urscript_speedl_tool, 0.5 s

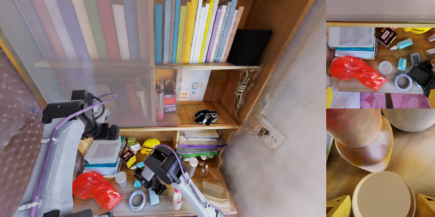R 14 850 344, 41 85 33, 60 3 -80, 62. L -252 397 348, -4 88 47, 100 2 4, 93. Camera 872, 2 57 82, 100 -3 0

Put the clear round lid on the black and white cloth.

speedl(in_tool([0.037, 0.020, -0.057, -0.07, 0.03, -0.04]), a=5) # right
rq_move(115) # right
speedl(in_tool([0.000, 0.000, 0.000, 0.00, 0.00, 0.00]), a=5) # left
rq_move(0) # left
